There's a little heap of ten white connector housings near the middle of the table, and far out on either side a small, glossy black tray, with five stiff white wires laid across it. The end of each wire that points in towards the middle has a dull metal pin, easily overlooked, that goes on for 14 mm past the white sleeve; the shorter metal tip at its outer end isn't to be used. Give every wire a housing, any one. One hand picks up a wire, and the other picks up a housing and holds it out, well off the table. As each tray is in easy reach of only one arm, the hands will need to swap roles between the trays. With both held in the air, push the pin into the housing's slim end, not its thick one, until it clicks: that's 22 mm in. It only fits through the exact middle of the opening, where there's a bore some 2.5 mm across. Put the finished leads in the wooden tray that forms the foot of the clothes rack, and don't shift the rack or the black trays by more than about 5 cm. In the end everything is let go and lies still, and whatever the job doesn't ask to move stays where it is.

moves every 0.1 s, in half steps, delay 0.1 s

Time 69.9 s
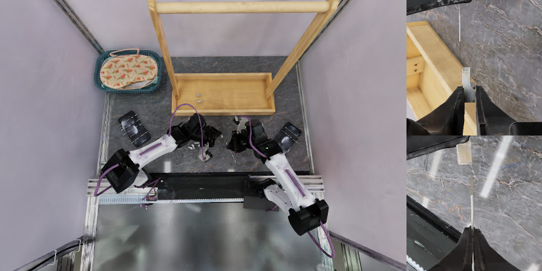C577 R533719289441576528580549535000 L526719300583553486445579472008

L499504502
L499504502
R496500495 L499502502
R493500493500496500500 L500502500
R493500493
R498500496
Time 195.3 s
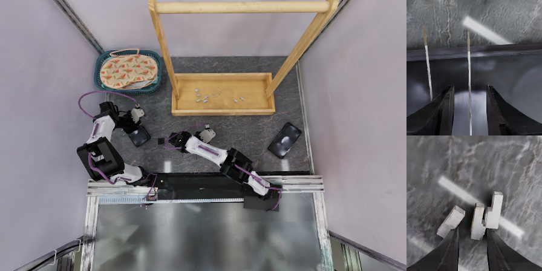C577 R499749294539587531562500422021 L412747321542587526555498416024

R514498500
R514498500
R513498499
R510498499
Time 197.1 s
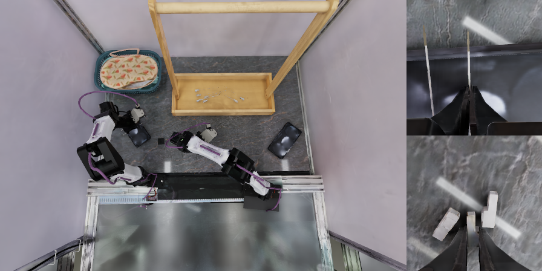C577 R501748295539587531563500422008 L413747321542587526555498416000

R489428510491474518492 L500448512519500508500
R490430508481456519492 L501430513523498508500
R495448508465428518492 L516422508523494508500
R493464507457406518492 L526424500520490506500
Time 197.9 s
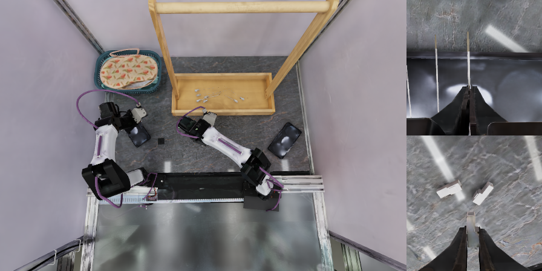C577 R503733298511597523596496471008 L419733320537585539559511420000

R477476502494356534492 L596468443485472483500
R473474509504356538492 L599472440483470482500
R471472512516356541493 L599472440481472481500
R469472515524356544492 L599474440481472481500
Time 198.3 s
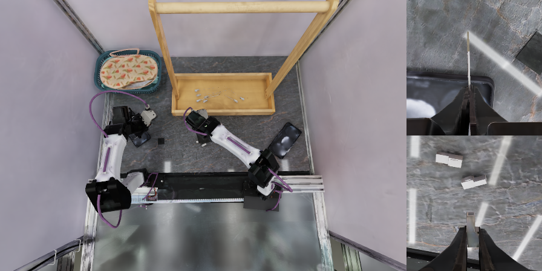C577 R505730297488598515594506534008 L435729312540584537566502425000

R467472517534358546493 L597472442479474481500
R465468520542360549493 L596474441479474481500
R461468523551364550492 L596474441479476481500
R460466524559368553492 L595474442480476480500
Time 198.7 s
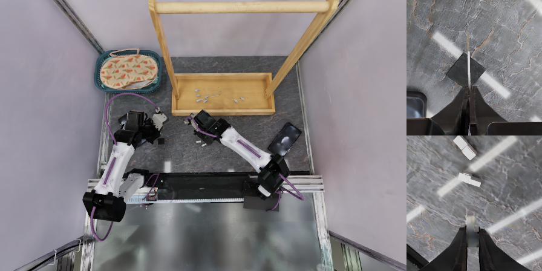C577 R506728297466594509554511583008 L451726303544584531570489429000

R458464525568372554492 L595472445480476480500
R456462527574374555492 L596472448479476481500
R454456527581378555492 L595470452479476481500
R451452528588382555492 L598466459481476481500
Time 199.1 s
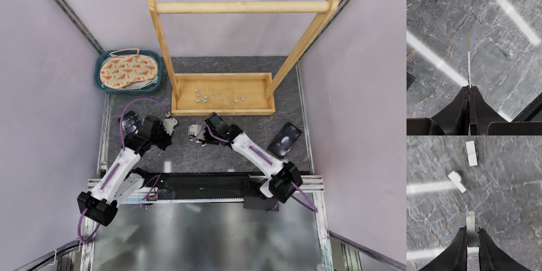C577 R508726298446584506499493600008 L466724292549584523572475435000

R452450526596386555492 L595462476487476480500
R453448524600390555492 L593460489491478480500
R449446517597404553492 L587458506496478481500
R446446510592416550492 L583456516500482481500
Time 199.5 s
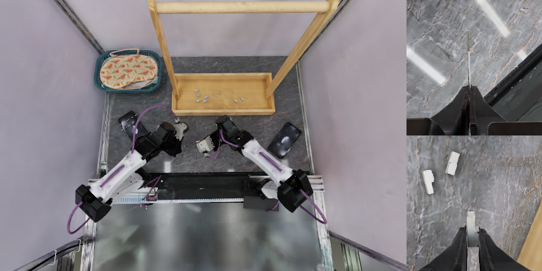C577 R508725299430572504458455579008 L478724283551585515574465443000

R442446498573434542493 L574456526506484483500
R441448492557450537493 L565458533508488484500
R447452494538466530493 L554460535511490486500
R453460491522476524493 L548462536513494487500
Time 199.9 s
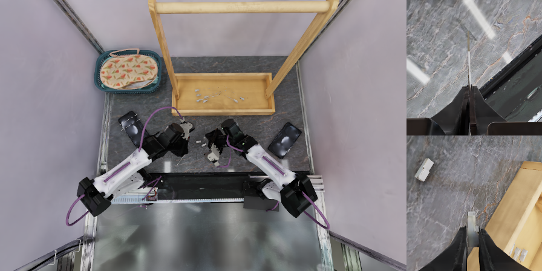C577 R505722299421562504448430548008 L485723283552584514577461449000

R459466490513482520493 L541462532513496487500
R463472490507484519493 L536462528513498487500
R469476492505486518493 L532462528513498487500
R469478492504488517492 L529462526515498488500
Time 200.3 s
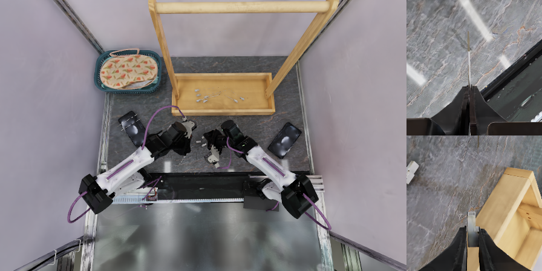C577 R504720299420559505448425541008 L488723284552584515577461451000

R472478491504488517492 L528464523514498490500
R472478491502488516492 L526464522514500490500
R475482491502488516492 L526464522514500490500
R480486494501492510492 L522468521512500489500
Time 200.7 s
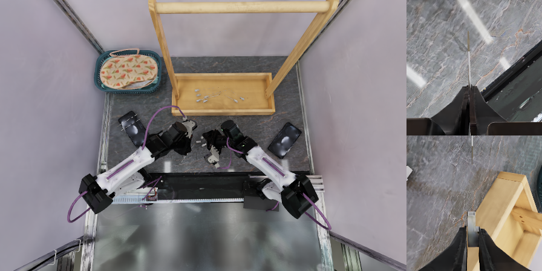C577 R502719298418556504449423539008 L489722285553583516577461450000

R486492496500494507492 L515480514507500493500
R494500498 L506492506
hold
R502508501
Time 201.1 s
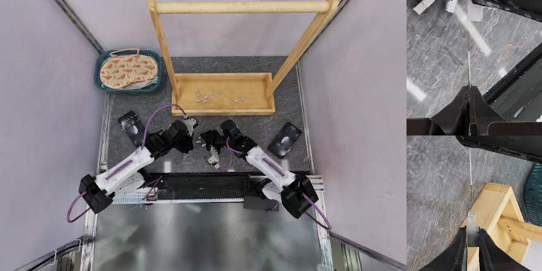C577 R500717297415552501452420536008 L491719287556580520576460449000

R503508502
R503508502
R503508502
R503506502
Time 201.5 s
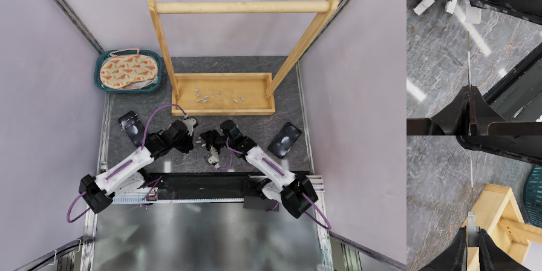C577 R499717297415552501452420536008 L492718287556580520576460448000

R503504502
R503502502
R503502502
R503502502
R501500503 L499500497
R496496502502500501493 L502500497
R499496502
R499496502
hold
L499502497
L499502497
L499502497
L499502497
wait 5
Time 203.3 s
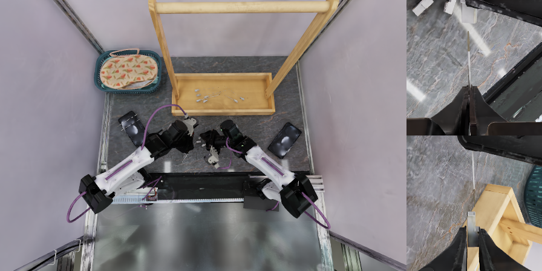C577 R499717297415552501452420536008 L492718287557580520575460448000

hold
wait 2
L499502497
R500500500
R493500493500498500492
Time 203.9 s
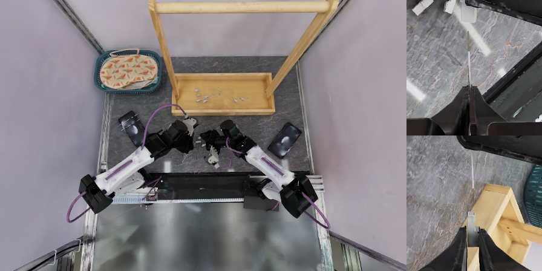C577 R499717297415552501452420536008 L492718287556580520576460448000

R486500484500494500493
R486500484
R490500486
R494500494
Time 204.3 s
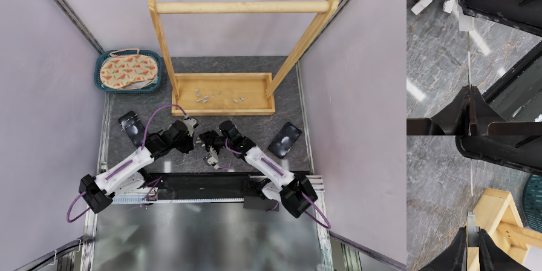C577 R498717296415552500451420535008 L492718287557580520575459448000

R496500495
R496500495
R496500495
R496500495
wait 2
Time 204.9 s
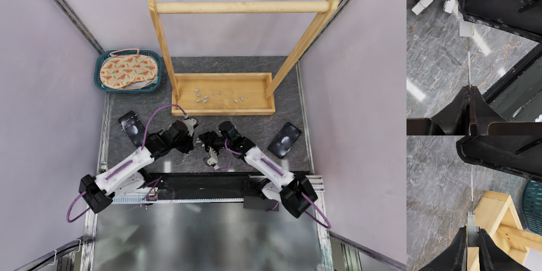C577 R498717296415552499451420535008 L492718287556580520576460448000

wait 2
L504502505
L508502510
L512502515
L516500523
R495496490498496503493 L527484536507500493500
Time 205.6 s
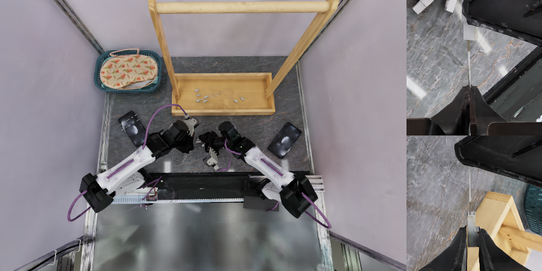C577 R498718295415553499450421535008 L492719287555581519576460449000

R488494478494490506493 L534474551515498488500
R479492455489480510493 L544456569525496480500
R471490434482472512492 L554438585536494473500
R468488413476464515492 L559416603546492466500
